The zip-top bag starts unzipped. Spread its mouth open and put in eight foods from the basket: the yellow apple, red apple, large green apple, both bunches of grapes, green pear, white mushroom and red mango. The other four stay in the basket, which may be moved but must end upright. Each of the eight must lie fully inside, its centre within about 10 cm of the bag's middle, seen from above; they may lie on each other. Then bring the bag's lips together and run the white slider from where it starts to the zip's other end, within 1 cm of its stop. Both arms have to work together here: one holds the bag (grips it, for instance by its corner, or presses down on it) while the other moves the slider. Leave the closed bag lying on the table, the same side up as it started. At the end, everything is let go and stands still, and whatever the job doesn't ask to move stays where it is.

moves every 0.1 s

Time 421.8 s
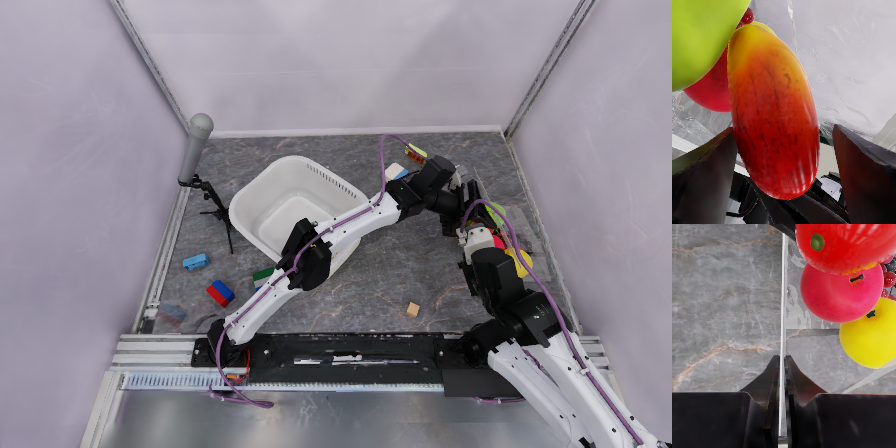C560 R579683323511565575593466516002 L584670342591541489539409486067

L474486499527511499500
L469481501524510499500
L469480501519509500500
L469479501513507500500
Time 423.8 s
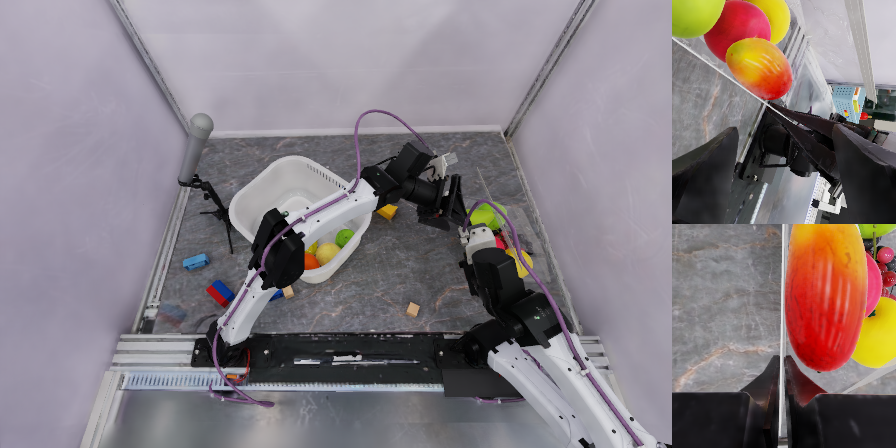C560 R579683323511564576594468514003 L567661342589543486534416458067

L498491500
L500502499
L502508499
L502508500
L502508500
L501508500
L501508500
L501508500
L501507500
L502506500
L501506500
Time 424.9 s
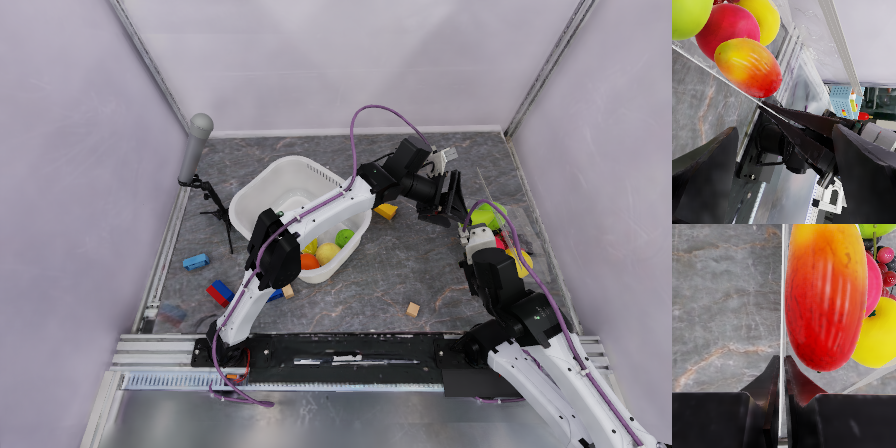C560 R579683323511564576594468514003 L567659342590542487533416457067

L505510498493496505460
L509513496487492508460
L512515494482487512460
L514511495480484513470
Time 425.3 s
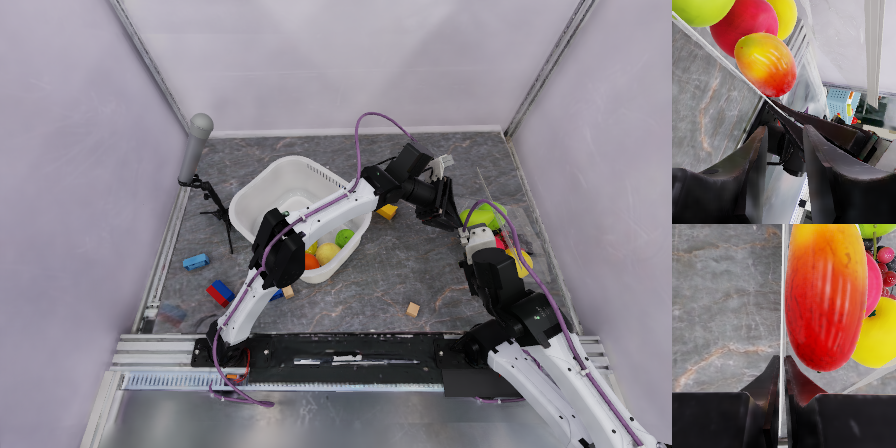C560 R579683323511564576594468514003 L568665342587548487542415469017

L516503493480483513476
L516499493480482512491
L516502493483484510500
L514507493487487508500
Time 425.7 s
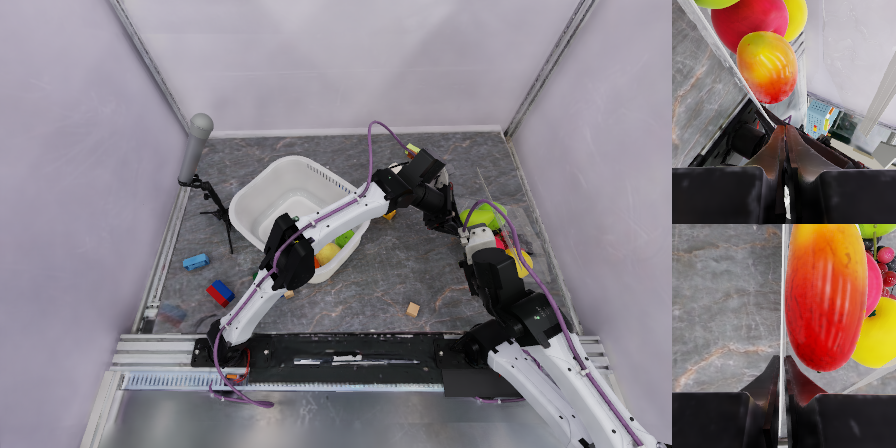C560 R579683323511564576594468514003 L572668339583555488554416490000

L513509494490490506500
L510503497495492503500
L510499498497493502500
L510495499498494500500
